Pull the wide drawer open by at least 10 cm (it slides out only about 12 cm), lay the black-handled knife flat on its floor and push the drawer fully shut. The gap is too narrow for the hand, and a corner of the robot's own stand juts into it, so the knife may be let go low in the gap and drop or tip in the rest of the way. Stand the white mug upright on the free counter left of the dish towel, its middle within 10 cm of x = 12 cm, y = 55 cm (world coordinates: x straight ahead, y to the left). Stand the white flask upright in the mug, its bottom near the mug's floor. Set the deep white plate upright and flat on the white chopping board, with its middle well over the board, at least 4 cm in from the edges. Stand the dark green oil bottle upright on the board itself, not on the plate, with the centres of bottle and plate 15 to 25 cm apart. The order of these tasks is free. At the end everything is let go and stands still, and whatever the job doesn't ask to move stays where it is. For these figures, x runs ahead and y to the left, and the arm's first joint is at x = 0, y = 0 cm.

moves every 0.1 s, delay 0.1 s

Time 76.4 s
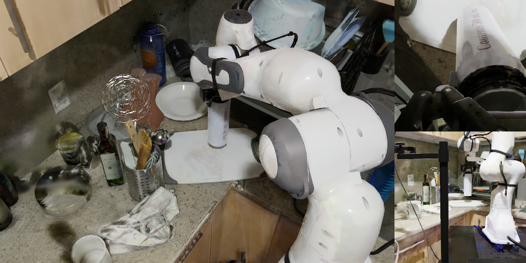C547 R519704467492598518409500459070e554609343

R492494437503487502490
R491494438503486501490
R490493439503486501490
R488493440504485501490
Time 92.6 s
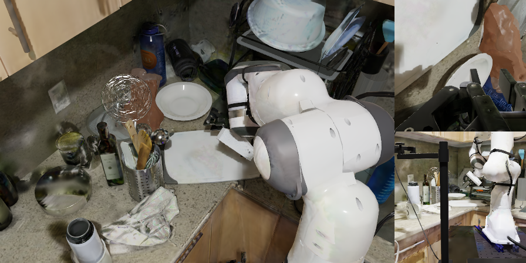C547 R511725465442566548428431506028e550610346

R508535552494522508500
R507538551493523509500
R505539548492524510500
R505533535494518507500
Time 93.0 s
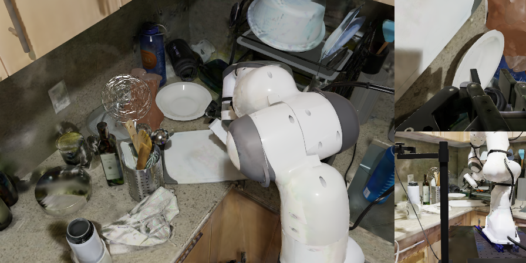C547 R511731479446563556438425524028e541616356

R504533531494518507500
R504531527494518507500
R505529525494518507500
R507525518495514504500
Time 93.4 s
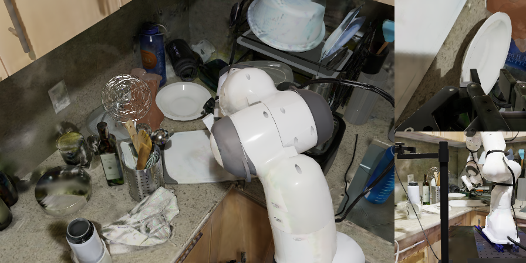C547 R508737488449561561450422536028e535622363

R508524515495513503500
R510523513495513502500
R510522511495513502500
R511522510495512501500
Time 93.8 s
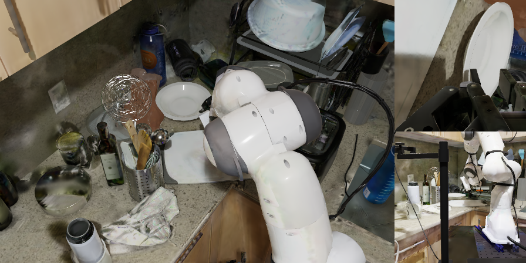C547 R507740492451560563458420543028e532626367

R511522508496511501500
R511521508496511500500
R511521507496511500500
R511520506496510500500e503510513
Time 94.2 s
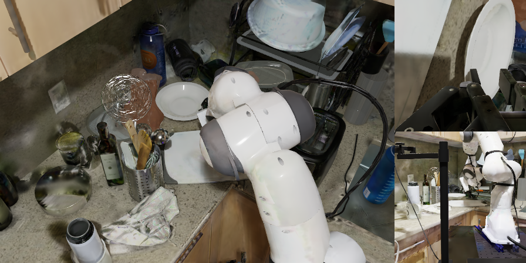C547 R506742495453559565463420546028e530629369

R511518503496508499500e504508511
R513517501496507499500
R514515500497506498500
R513514498497506498500
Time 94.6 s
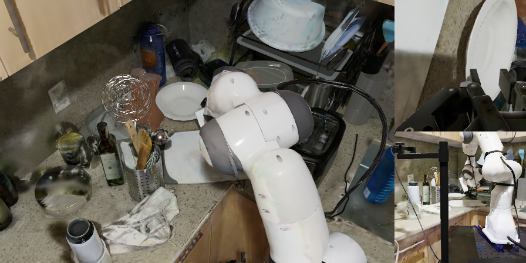C547 R506743497454559566466420549028e530630371

R512514497497505498500
R512514497497505498500
R511513498498504498500
R508509499499503499500
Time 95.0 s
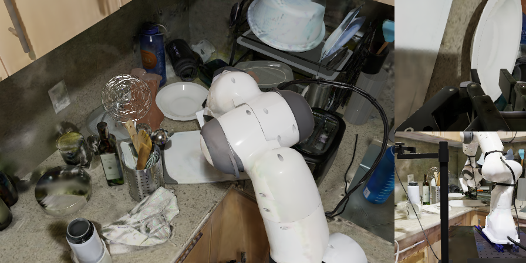C547 R508745497456561566467421551028e531630371

R504504500
hold
hold
R500498500
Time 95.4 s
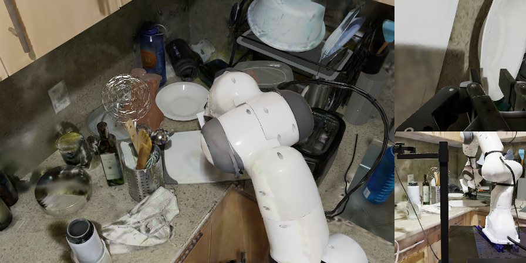C547 R509747497458562566468421553028e531631372

hold
hold
hold
R495505505501500501500
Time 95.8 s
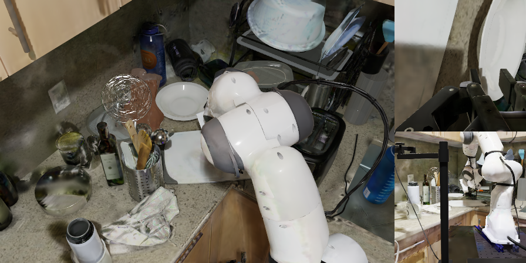C547 R509747497458562567467421552028e531631372

R490511511503500502500
R485517517504499503500
R481522521505499503500
R480523523505498503500
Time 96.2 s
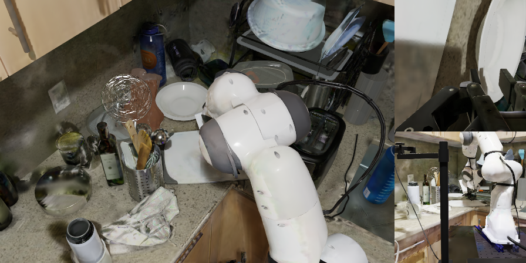C547 R507749499458560568468420551028e530634374

R480523524505498503500
R481520524504498503500
R483517524503498502500
R484515523
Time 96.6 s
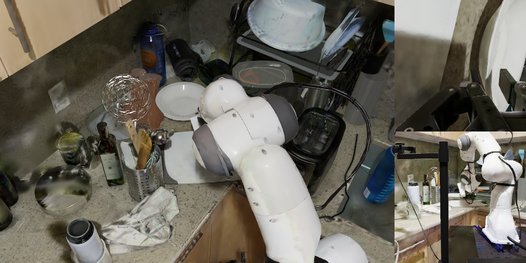C547 R503755504457556570470417548028e526641378

R485514523
R488510518
R492507513
R495504508
